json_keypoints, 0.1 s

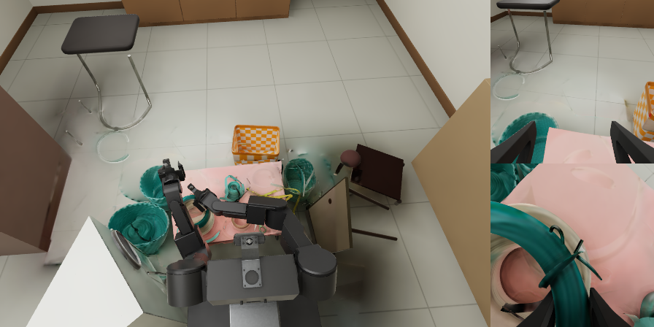R 456 224 117, 45 35 -82, 72 -68 11, 28. L 549 332 309, 94 17 -29, 18 -98 0, 63. Camera -161 7 1383, 54 -1 -84, -6 -100 -3
{"right": {"points": [401.7, 182.6, 215.6, 438.3, 240.7, 114.3, 472.8, 208.3, 119.4]}, "left": {"points": [436.2, 311.8, 343.4, 556.6, 291.2, 308.8, 542.1, 372.7, 308.9]}}

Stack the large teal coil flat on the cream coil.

{"right": {"points": [403.8, 180.8, 200.2, 448.6, 230.3, 100.1, 462.9, 216.4, 101.6]}, "left": {"points": [436.2, 311.9, 343.4, 556.7, 290.7, 308.9, 542.0, 373.4, 309.0]}}
